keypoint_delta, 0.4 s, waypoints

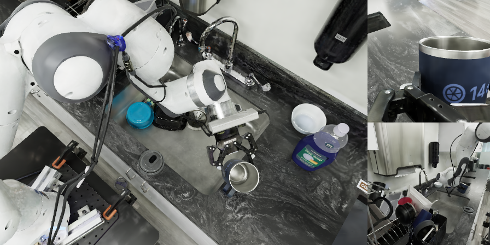R 165 808 240, 31 45 -84, -95 6 -32, 86. Camera 899, 0 89 45, 100 0 0

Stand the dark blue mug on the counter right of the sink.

R516550481494422486579410493
